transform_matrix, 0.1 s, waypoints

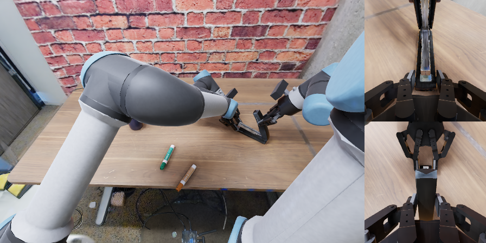R 536 -305 116, 25 34 -91, 81 -59 0, 29. L 593 -228 24, -45 -63 -64, -81 59 -1, 35. Camera 39 24 639, 68 2 -73, 2 -100 -1
right matrix: 0.531 0.810 0.248 0.536 0.733 -0.586 0.345 -0.305 0.425 -0.001 -0.905 0.116; gripper: 0.029
left matrix: -0.383 -0.806 -0.451 0.593 -0.508 0.592 -0.626 -0.228 0.771 -0.011 -0.636 0.024; gripper: 0.035

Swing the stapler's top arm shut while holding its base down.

right matrix: 0.533 0.805 0.259 0.546 0.719 -0.593 0.362 -0.294 0.445 -0.007 -0.895 0.098; gripper: 0.000
left matrix: -0.380 -0.807 -0.453 0.593 -0.514 0.591 -0.622 -0.227 0.769 -0.004 -0.639 0.021; gripper: 0.000
